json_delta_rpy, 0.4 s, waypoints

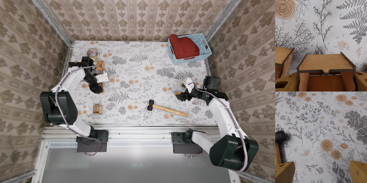R 289 -239 142, 42 62 -66, 82 -57 -2, 65. L 320 281 81, -4 -18 -98, -93 -36 10, 57. Camera 23 21 850, 33 0 -94, 2 -100 1

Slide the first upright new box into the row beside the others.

{"right": {"position": {"x": 0.1, "y": -0.1, "z": 0.0}, "rotation": {"roll": 0.0, "pitch": -0.1, "yaw": 0.1}, "grip": 0.69}, "left": {"position": {"x": -30.1, "y": 23.7, "z": -15.0}, "rotation": {"roll": -6.3, "pitch": -8.4, "yaw": -17.5}, "grip": 0.51}}
